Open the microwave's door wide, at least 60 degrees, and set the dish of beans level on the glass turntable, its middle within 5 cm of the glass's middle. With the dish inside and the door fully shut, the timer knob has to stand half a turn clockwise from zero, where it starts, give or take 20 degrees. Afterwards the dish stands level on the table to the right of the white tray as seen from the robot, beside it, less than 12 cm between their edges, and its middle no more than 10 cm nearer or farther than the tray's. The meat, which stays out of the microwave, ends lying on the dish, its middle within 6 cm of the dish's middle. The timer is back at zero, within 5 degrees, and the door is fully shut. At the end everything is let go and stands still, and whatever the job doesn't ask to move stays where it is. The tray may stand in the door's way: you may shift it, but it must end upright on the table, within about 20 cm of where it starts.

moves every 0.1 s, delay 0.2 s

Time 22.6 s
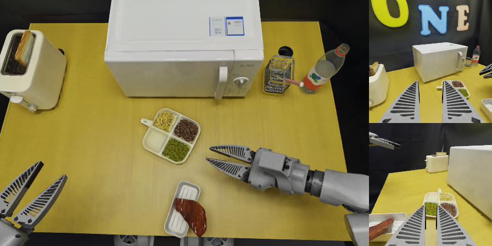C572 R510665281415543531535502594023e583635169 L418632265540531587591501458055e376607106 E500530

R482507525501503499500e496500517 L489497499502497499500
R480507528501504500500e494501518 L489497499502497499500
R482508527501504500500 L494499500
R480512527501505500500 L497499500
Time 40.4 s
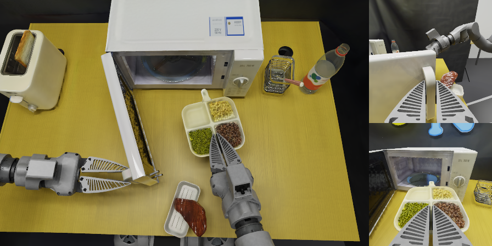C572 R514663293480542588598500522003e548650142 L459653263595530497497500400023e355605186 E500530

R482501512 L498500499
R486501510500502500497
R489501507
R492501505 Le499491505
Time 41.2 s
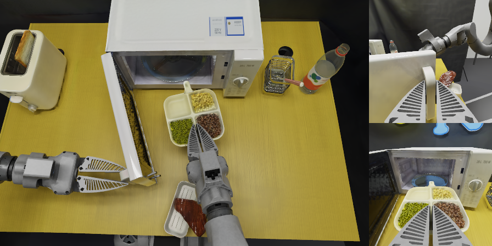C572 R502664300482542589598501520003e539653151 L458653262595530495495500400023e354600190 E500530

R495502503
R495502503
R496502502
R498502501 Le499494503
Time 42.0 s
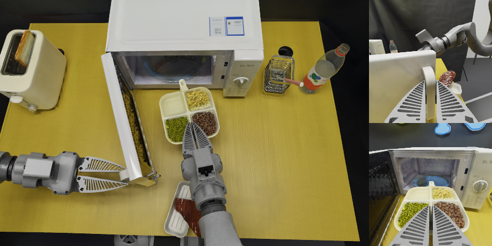C572 R498664302482542589598501520003e537654153 L458653262595530495495500400023e354598190 E500530

hold
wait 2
R496504514
R492509528
R491508533
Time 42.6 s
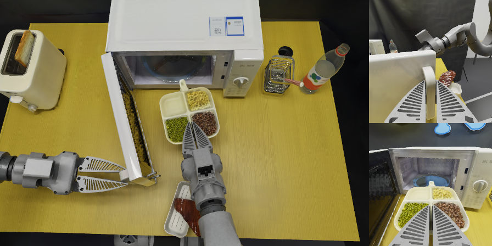C572 R498665303482543589598500520003e537654155 L458653262595530495495500400023e354598190 E500530

R490507534
R490507535
R490506534
R490504535
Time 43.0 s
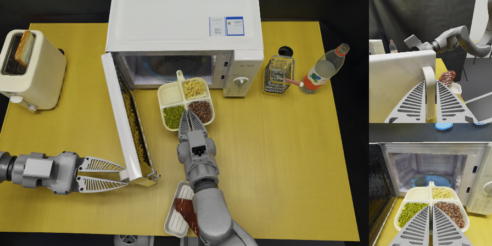C572 R495670315482543589598500520003e534654165 L458653262595530495495500400023e354598190 E500530

R490502536
R491500535
R490498536
R490497537
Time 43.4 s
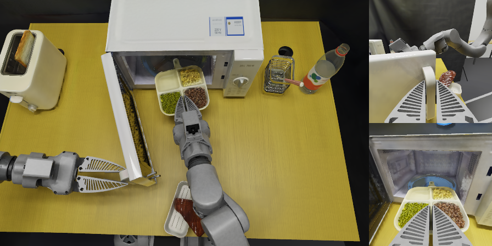C572 R492673328482543589598500519003e531653176 L458653262595530495495500400023e354598190 E500530

R491495536
R491495536
R490496537
R491496536
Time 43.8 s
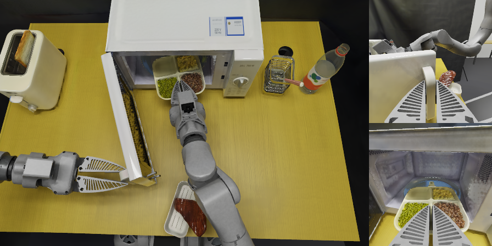C572 R489674342483543589598500519003e527649188 L458653262595530495495500400023e354598190 E500530

R491496535
R492497532
R492497527
R494497518
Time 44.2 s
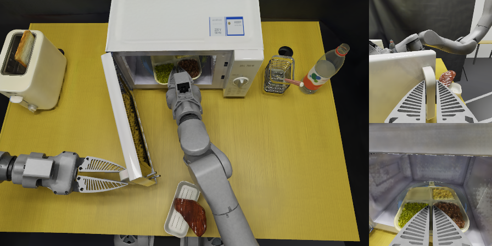C572 R486674356483543589598500519003e524644200 L458653262595530495495500400023e354598190 E500530

R495500514
R496504512
R496504510
R497503508
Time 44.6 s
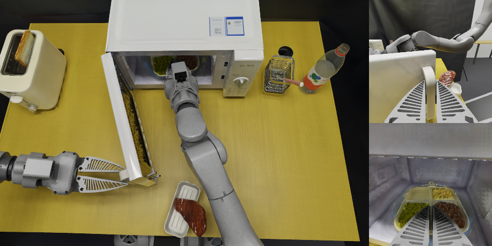C572 R485675363483543589598500519003e521640206 L458653262595530495495500400023e354598190 E500530

R497503506
R498504503
R498504502
R498504502
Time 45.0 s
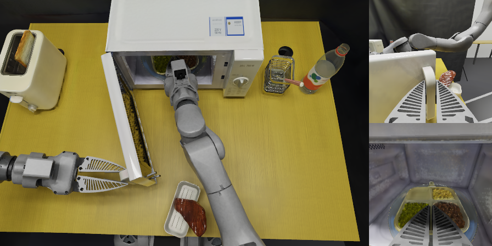C572 R484677366483543589598500519003e520638208 L458653262595530495495500400023e354598190 E500530

R498502501
R498502500
R498503500
R498503500500499500514
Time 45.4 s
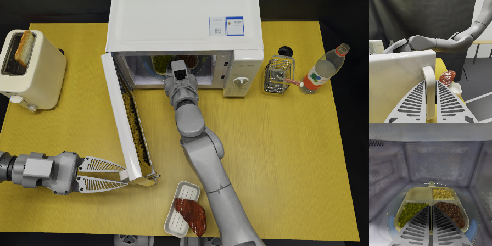C572 R484678366483542589598500519003e520638208 L458653262595530495495500400023e354598190 E500530

R498502499500499500513
R499501499500499500511
hold
hold
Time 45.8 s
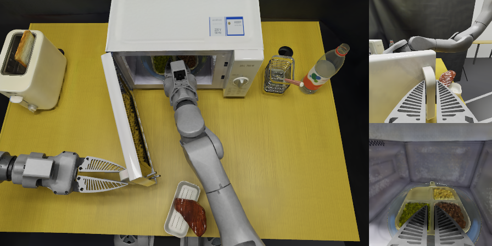C572 R484679367482542589598500520014e520638209 L458653262595530495495500400023e354598190 E500530

hold
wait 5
R501492492
R503483485
R508485475
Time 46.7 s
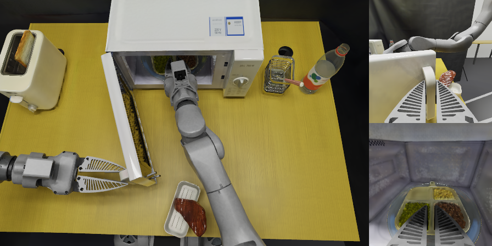C572 R483678366481542589598500521015e521639208 L458653262595530495495500400023e354598190 E500530

R510491467
R509498469
R509500469
R510499466
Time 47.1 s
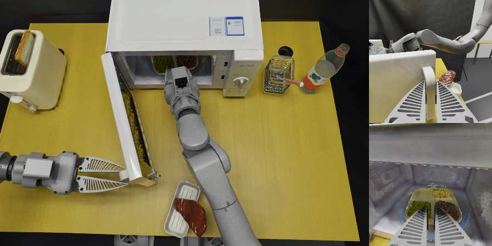C572 R485672356481541589598500521015e524644200 L458653262595530495495500400023e354598190 E500530

R510500463
R508502474
R509501474
R512498469 Le500495503
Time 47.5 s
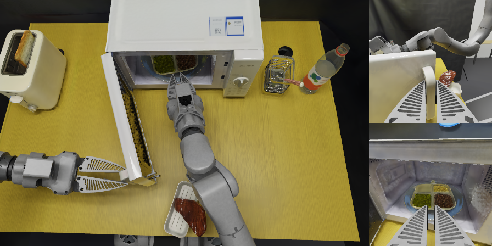C572 R487670344481541589598500521015e527649189 L458653262595530495495500400023e354597191 E500530

R514499464 Le500494503
R510502477
R517501483501502500500
R527496482503504501500
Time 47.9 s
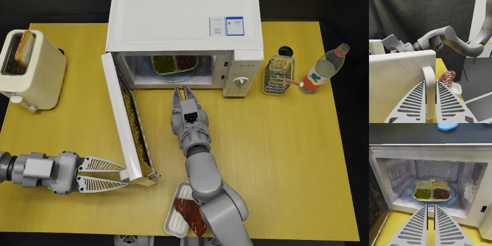C572 R491669332481541589598500521015e530652180 L458653262595531495495500400023e354596191 E500530

R527497482503503501500
R530498488503503500506 L505500501500498500490
R535496493504503500506 L510500502500496500490
R537495494505504501500 L512500503499496500490
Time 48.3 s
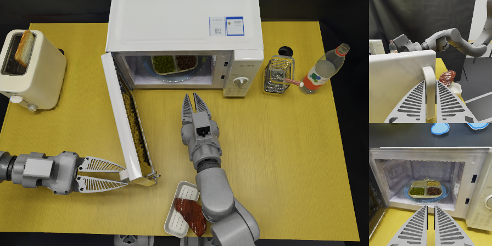C572 R500667326484538591598500517016e534654171 L458653263595531495495500400023e354596191 E500530

R524498495503503501500e505500484 L508500502499497500490
R524498495503502501505 L513500504499495499490
R532495496504503501505 L520500506500492499490
R537495495505504500500 L524500507499490500490
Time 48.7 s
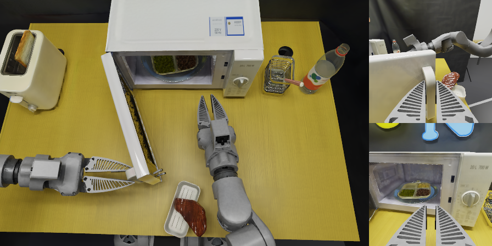C572 R512665324487533594599500513021e539654163 L463653264595531500500500400023e353595190 E500530

R524498496503503500500 L516501505499493500490
R524498497503502500500 L519501507499492500490e500511491
R531494497504503501500 L528500513499489499490e501517489
R535496496504504501500 L535501515499486498490
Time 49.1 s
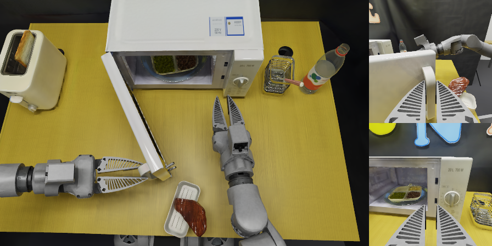C572 R524663322491527596600500509024e542654158 L471653266594531510510501401023e353594188 E500530

R520500496502502501500 L521500509499491499490
R512501497501501500505 L519500511499492500490
R512500498502501500505 L526500517499489500490e507526498
R515499499 L531500520500487500490e511533499
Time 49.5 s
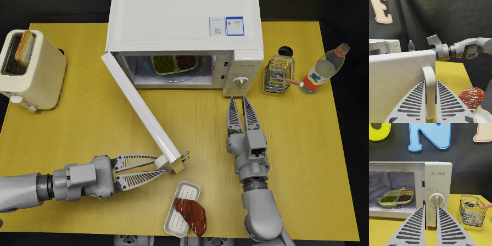C572 R533661321494522597600500506025e544653154 L481653271592531524525501403023e353600185 E500530

R511500499 L520500512499491499490
R504500500e495501499 L518500514499491499490
Re494501499 L524500521499489499490
R502501500 L528499525500487499490
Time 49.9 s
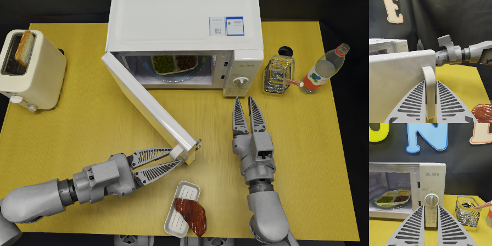C572 R537661320495521598600499505028e545653152 L491653277588531537539501408023e357609186 E500530

R503500500 L518499516500492500490
R503500500 L516499517499492500490
L521500524499488500490
L525499529500487500490
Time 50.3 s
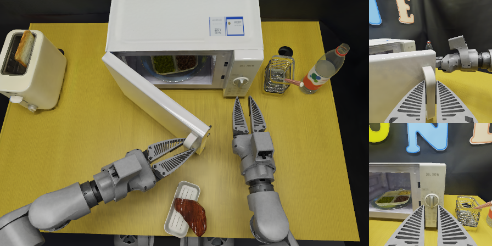C572 R537661320495521598600500505028e544653152 L499653285582531549551500414023e363618190 E500530

L515499518500492500490
L514499520499492499490e526521509
L517500527499489499490
L521499532499487499490
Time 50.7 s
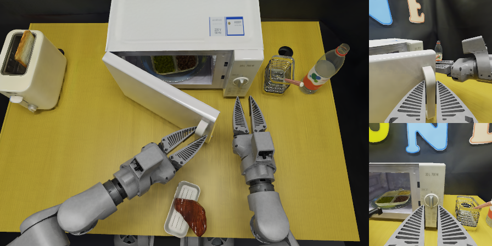C572 R538661320495521598600500505028e544653152 L507653293574531560563501422023e373628195 E500530

L513499521499491499490
L511499522500491499490
L513500529500489500490
L515499535499487500490
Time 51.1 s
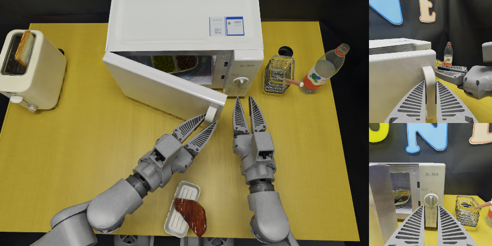C572 R538661320495521598600500505028e544653152 L513653303564531570574500432023e386636200 E500530

L510499523499491500490
L508499524500491499490
L508500529500490499490
L508500529499490499490
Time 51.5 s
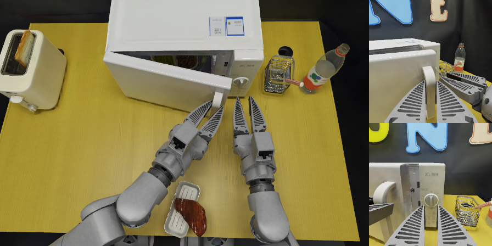C572 R538661320495521598600500505028e544653152 L518653314554531579583501444023e400639205 E500530

L506499524499491500490e533502507
L504499520500492500490e528501505
L503500516500494499490
L502500514499495499490
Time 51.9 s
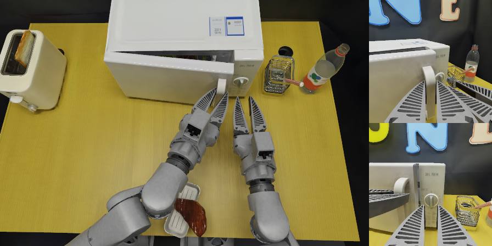C572 R538661320495521598600500505028e544653152 L521653324543531585589501454023e411640208 E500530

L501500509499496500490
L501500507
L500500507500497500490
L500500508
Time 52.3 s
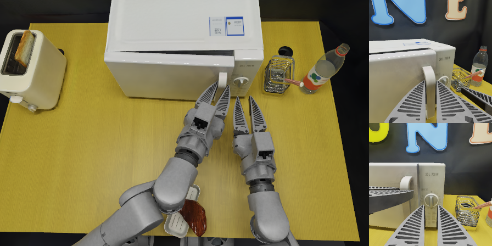C572 R538661320495521598600500505028e544653152 L522653328539531587591500459023e417640210 E500530

L500500507500497499490
L500500506
L500500505
L500500506499498500490
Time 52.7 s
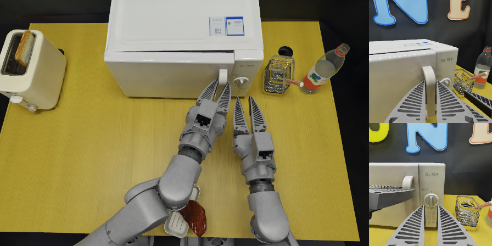C572 R538661320495521598600500505028e544653152 L522653330536530588592500462023e420639211 E500530

L500500504499498500514
L500500502500499500514
L499500501500499499513
hold
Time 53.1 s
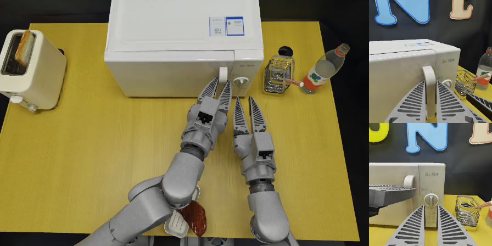C572 R538661320495521598600500505028e544653152 L522653332535531589593500463027e421639211 E500530

L498501501
L498502501
L498501501
hold
hold
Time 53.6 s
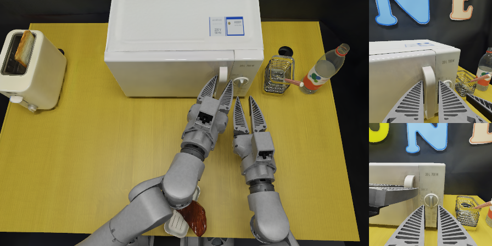C572 R538661320495521598600500505028e544653152 L522653332534530589593500464034e421639211 E500530

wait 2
R497497501501500500500e505499500
R492491503503499500500e522496502
R489488503504498500500e543491505
R495492502e557484509
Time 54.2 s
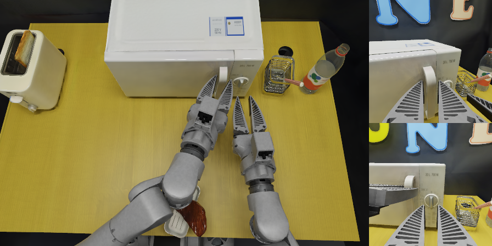C572 R536660320495520598600500505028e547652153 L522653332534530589593500464034e422639211 E500530

R505501499500500499500e559479511
R514507498498502498500e551477511
R515506499498502498500e534482508
R509501501e515491505
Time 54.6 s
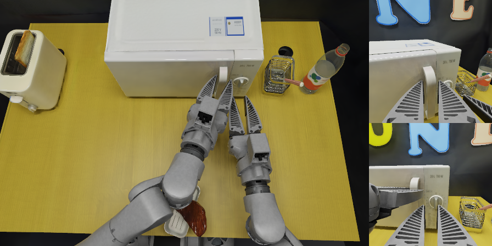C572 R535660320494519598600502506028e565647154 L522653332534530589593500464034e422639211 E500530

R503499501
hold
hold
hold
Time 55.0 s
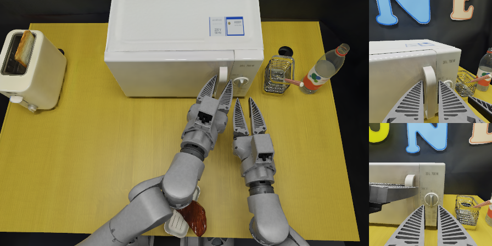C572 R537661319495521598600500505028e572643156 L522653332534530589593500464034e422639211 E500530

R500502512500501500496
R499503521
R500501523
R500499515
R499500512
R499502511
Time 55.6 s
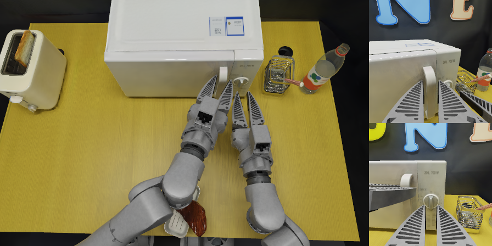C572 R537662326496521598600500504025e570645162 L522653332534530589593500464034e422639211 E500530

R499501511
R499501509
R499501507
R499501506
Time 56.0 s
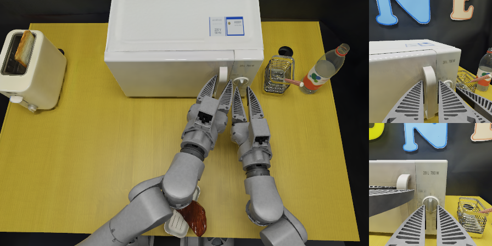C572 R537663330496521598600500504025e569646165 L522653332534530589593500464034e422639211 E500530

R498501506
R498501506
R499500504
R499500503
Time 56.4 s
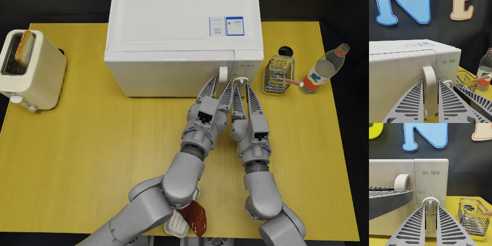C572 R537663332496521598600500504025e568646167 L522653332534530589593500464034e422639211 E500530

R499501503
R499502502500500500495
R499501501500500500495
R498500500500500500495
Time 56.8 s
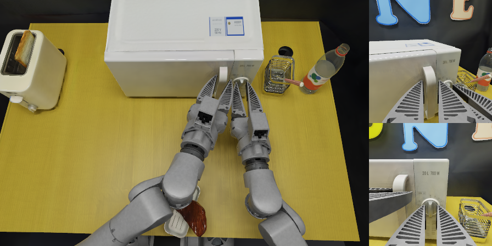C572 R537663333496521598600500504024e567646168 L522653332534530589593500464034e422639211 E500530

R499500500500500500495
R499500500500499500495
R499499500500500500495
R500499500500500500495
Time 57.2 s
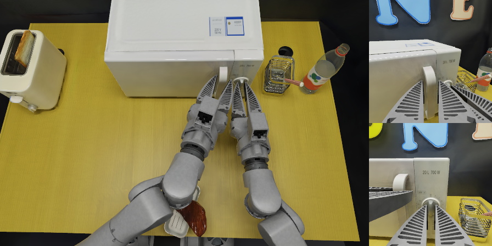C572 R537664333496521598600500504015e567646168 L522653332534530589593500464034e422639211 E500530

R501500500500500500495
R500500500500500500495
R500500500500500500495
R500500500500500500495
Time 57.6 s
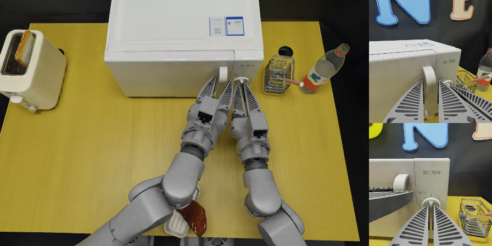C572 R537664333496521598600500504008e567646168 L522653332534530589593500464034e422639211 E500530

R500500500500500500495
R500500500500501504508
R500500500499501508500
R501500500499503513500
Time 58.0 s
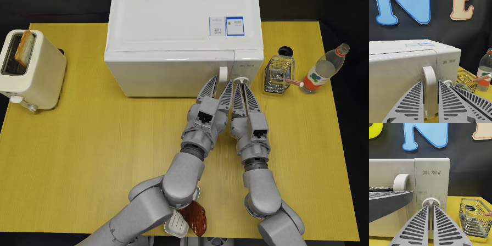C572 R537664333496521598600501504008e567646168 L522653332534530589593500464034e422639211 E500530

R501500500499504516500
R501500500499504519500
R501500500500504520500
R501500500500505520500
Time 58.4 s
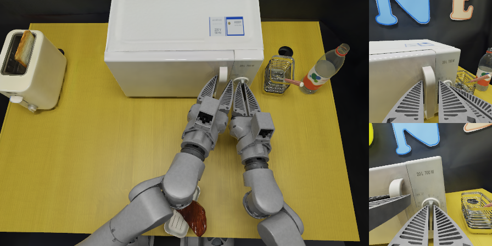C572 R537664333496521598598520500008e563648167 L522653332534530589593500464034e422639211 E500530

R501500499499505521500
R501500499499505523500
R501500499499506523500
R501500500499506523500
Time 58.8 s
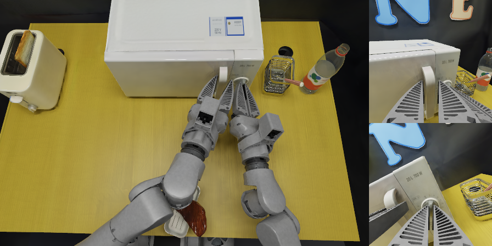C572 R537664333496521598588547494008e556651166 L522653332535530589593500464034e422639211 E500530

R501500500499505524500
R501500500499505525500
R501500499499506525500
R501500499498506525500
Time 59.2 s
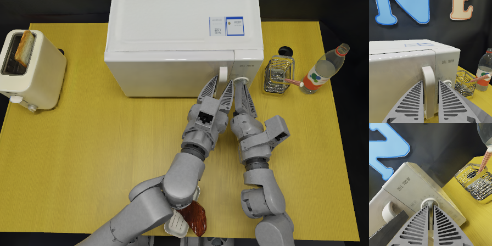C572 R537664333496521598567573487008e547653165 L522653332535530589593500464034e422639212 E500530

R501500499498506526508
R501500500499506526500
R501500500499506527500
R500500499499506526500
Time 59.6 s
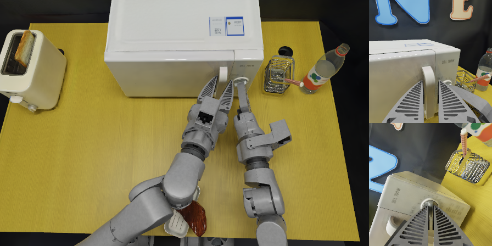C572 R537664333495522598535592481008e539654165 L522653332535530589593500464034e422639212 E500530

R500500499499507526500
R501499500498507527500
R501499500498506527500
R500499500499506526500
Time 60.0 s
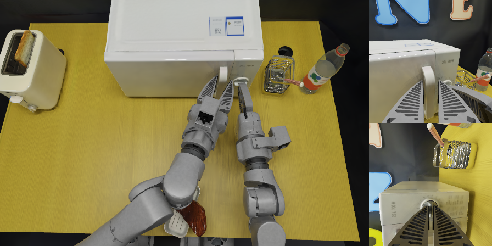C572 R537664333496521598498598479008e529654165 L522653332535530589593500464034e422639212 E500530

R500499500499506526500
R500499500499506526500
R501499500498506526500
R501499501498506526500
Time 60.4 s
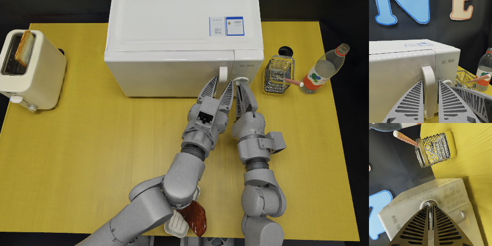C572 R537664333495521598460589479008e520652166 L522653332535530589593500464034e422639212 E500530

R501498501499506526500e492498502
R501498501499506527500e497499501
R502499500499506525500
R502499500499506525500
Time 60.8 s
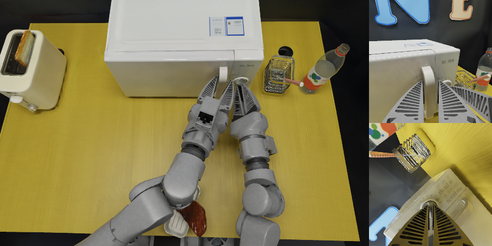C572 R537664333495521598428567482008e513651168 L523653332535530589593500464034e422639212 E500530

R502498501498506525500e492497503
R502498501498506524500e497499502
R502498501499506523500
R502498501499506522500
